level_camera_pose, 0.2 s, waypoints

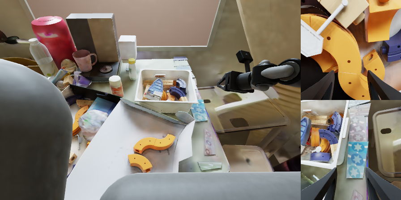R 298 384 461, -25 71 66, 96 24 10, 41. L -361 520 129, -2 100 -3, 96 3 26, 46. Base. Camera 608, 0 71 70, 100 -1 0
R575596365475571566596524510041 L410630282498600497596503526046 B500500500

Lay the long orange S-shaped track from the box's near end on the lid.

R574596365475571566596524511042 L410632282498600497596503526045
